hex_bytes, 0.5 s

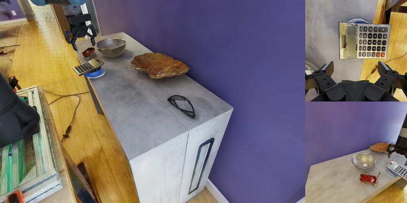R -363 303 823, 1 100 0, -76 1 -65, 85. Camera 436, -3 64 77, 100 4 0

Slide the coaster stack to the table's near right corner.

80B7FF7FE8017FF7F7005
